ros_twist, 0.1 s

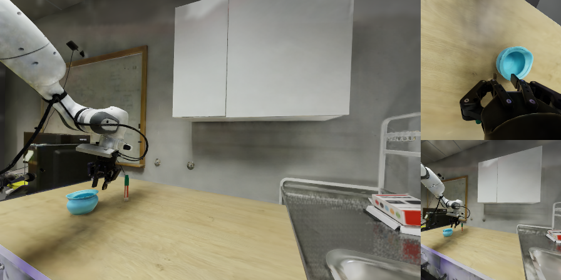R 465 141 101, -12 15 -98, -31 93 18, 43. Camera 26 -526 325, 94 34 -1, 34 -94 3

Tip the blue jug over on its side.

twist: {linear: {x: -0.018, y: 0.011, z: -0.005}, angular: {x: -0.15, y: -0.11, z: 0.31}}
gripper: {position: 0.042}
